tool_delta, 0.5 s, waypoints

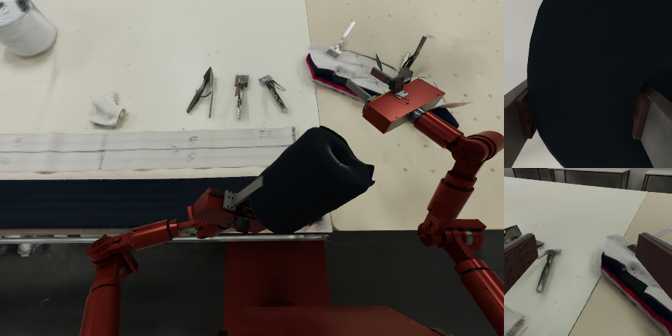R 312 480 415, -45 27 85, 88 0 47, 79. L 33 367 77, 54 -80 25, 84 51 -19, 42. Camera 716, 0 95 30, 100 0 0

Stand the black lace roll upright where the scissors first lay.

R496496501501499501501 L404557499435502528458
